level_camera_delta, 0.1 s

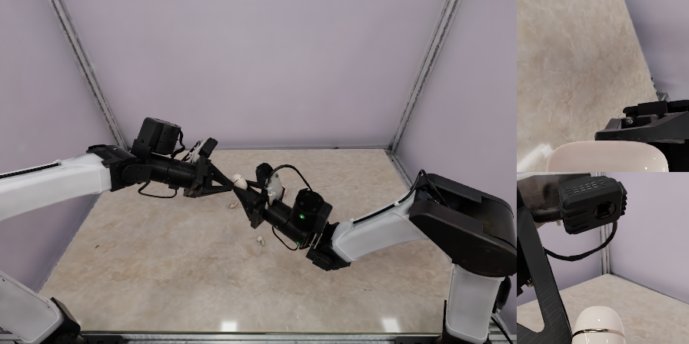R -48 445 443, -76 -13 64, 64 5 77, 23. L -82 434 440, 86 49 16, 52 -78 -35, 7. Camera 674, -1 67 75, 100 2 0

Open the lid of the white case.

R498499498500498500477 L504489515502499499499
